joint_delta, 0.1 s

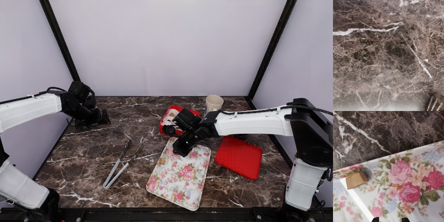R joints 59 106 73 -31 -2 4, 244 -35 75, 22 39 -90, 80 -60 -6, 21. L joints -9 86 64 -42 7 -22, 347 322 123, 39 -19 -90, 13 -96 26, 95. Camera -171 11 658, 76 0 -65, 0 -100 0

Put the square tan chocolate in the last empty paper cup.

R524487460575458365499
